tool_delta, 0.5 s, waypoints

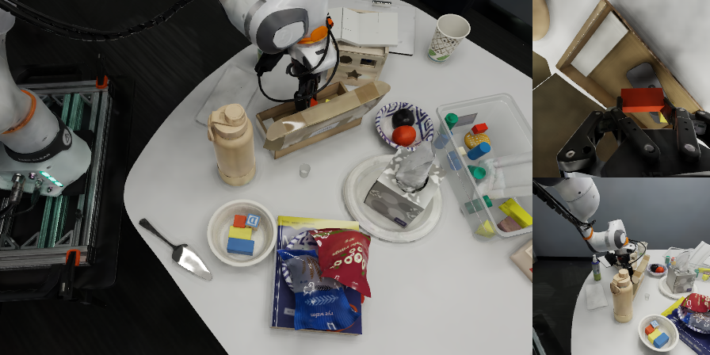R 109 837 599, 10 98 -19, 36 15 92, 57. Camera 909, 0 90 43, 100 0 0

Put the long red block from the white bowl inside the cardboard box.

R492503525502499499479
